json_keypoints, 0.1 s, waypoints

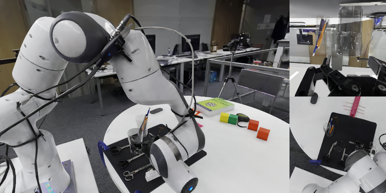R 399 -1 118, 1 99 -11, -100 1 1, 85. Camera 132 -586 579, 42 83 -37, 89 -46 -3
{"arm": {"points": [398.5, -120.1, 131.4, 452.1, -1.3, 117.9, 346.8, -0.4, 118.7]}}

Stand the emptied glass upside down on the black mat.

{"arm": {"points": [400.0, -124.1, 115.0, 449.6, -3.4, 100.4, 343.3, -6.5, 101.2]}}
